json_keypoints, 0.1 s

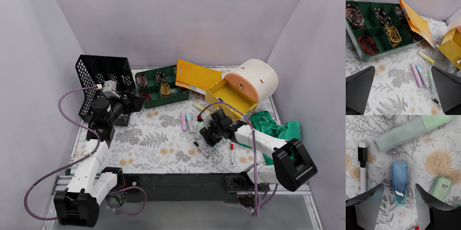R 222 -149 42, 34 37 -87, 74 -67 0, 49. L 320 211 258, 90 -39 -18, -26 -83 49, 90. Camera -185 24 955, 52 2 -86, 0 -100 -2
{"right": {"points": [181.8, -194.0, 145.5, 196.5, -126.4, 41.5, 247.9, -172.5, 41.8]}, "left": {"points": [211.5, 258.2, 279.8, 305.3, 165.5, 285.0, 334.0, 256.7, 230.6]}}

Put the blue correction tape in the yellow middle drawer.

{"right": {"points": [184.5, -193.2, 139.7, 199.8, -124.5, 36.6, 251.6, -170.4, 36.9]}, "left": {"points": [211.5, 258.2, 280.0, 305.3, 165.4, 285.2, 334.0, 256.7, 230.9]}}
